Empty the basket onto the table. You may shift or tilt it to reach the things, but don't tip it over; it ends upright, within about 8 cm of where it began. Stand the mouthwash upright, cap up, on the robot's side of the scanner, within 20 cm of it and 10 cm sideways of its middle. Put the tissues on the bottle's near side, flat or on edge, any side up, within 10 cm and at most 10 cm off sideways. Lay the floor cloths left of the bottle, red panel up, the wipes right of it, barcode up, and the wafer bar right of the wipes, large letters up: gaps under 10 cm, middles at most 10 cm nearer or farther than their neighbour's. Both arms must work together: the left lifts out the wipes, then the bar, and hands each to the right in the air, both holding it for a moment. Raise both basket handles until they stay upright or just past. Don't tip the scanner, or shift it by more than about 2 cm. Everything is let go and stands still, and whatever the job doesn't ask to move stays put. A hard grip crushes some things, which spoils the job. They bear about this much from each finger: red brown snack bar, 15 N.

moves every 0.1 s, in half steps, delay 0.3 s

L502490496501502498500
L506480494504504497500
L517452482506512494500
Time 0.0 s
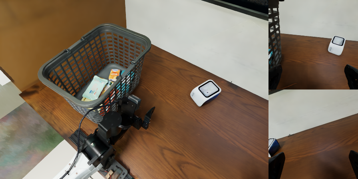C554 R609636256570507571568527431098 L509637336562511578579491439097

L526426469507520490500
L537386452502530488500
L545364438496538486500
L544348444488538493500
L537344456479534500500
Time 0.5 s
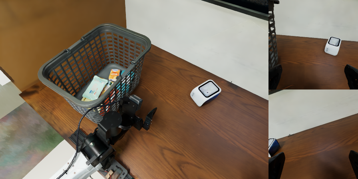C554 R609636256570507571568527431098 L511633334566510574575490435097

L518346496479514514500
L503350529480500521500
L471368571487480529500
L453382595494470537500
L431406604498468542500
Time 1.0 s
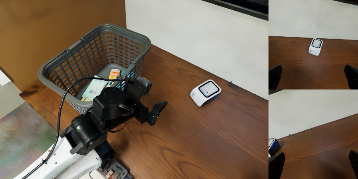C554 R609636256570507571568527431098 L516607328575526561565483426097

L415418608499468545500
L393436602495470543500
L385442595494472540500
L375452580492476536500
L369460570491478534500
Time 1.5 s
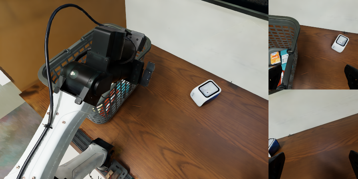C554 R609636256570507571568527431098 L501591348544555571587494450097

L375470555490482527500
L386470539493488521500
L417474524496494516500
L443478517499500511500
L474480511503506506500
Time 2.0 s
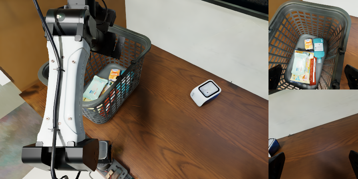C554 R609636256570507571568527431098 L473588363512574566596508474097

L489480508506508506500
L502480505505508503500
L503482504506506501500
L502484505506506501500
L502484505506506501500
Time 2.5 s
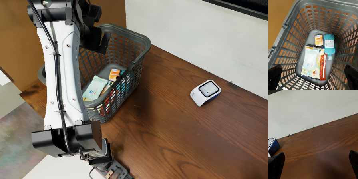C554 R609636256570507571568527431098 L463587365505577563597512478097

L502484505504504500500
L501490503
hold
hold
hold
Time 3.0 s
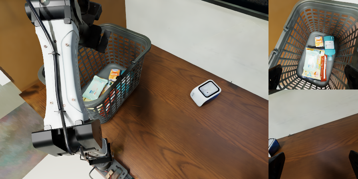C554 R609636256570507571568527431098 L463585366506576565596513476097

hold
L496514507
L492526514496500503500
L484560530490504502500
L479594539483506502500
L472632544476508503500
L473654542474510502500
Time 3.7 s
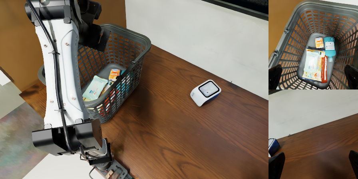C554 R609636256570507571568527431098 L463585367506575566596513476097

L474664527472512501500
L478668515473514499500
L480668499474514497500
L483668489476514498500
L487654477479514498500
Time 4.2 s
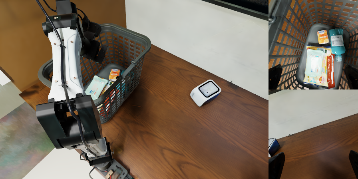C554 R609636256570507571568527431098 L456612376508583555595511470097

L490638472480512499500
L493604471485510499500
L497578476488508501500
L501546482494504499500
L502528488
